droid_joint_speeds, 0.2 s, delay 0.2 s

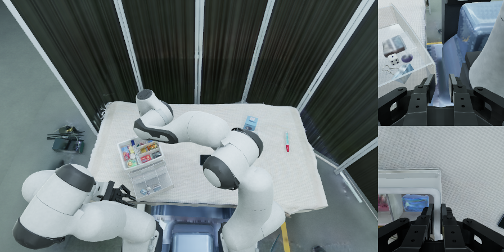R joints 28 19 18 -103 -6 121 -20, 454 191 242, 0 0 -100, 39 -92 0, 8. L joints -16 -11 76 -168 -13 114 117, 137 301 104, -9 -81 -58, -99 10 1, 20. Camera -161 -24 1243, 56 3 -83, 3 -100 -2

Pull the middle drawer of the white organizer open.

[0.00, 0.00, 0.00, 0.00, 0.00, 0.00, 0.00, 1.00, -0.01, 0.01, 0.00, 0.00, -0.01, 0.00, 0.01, 0.76]
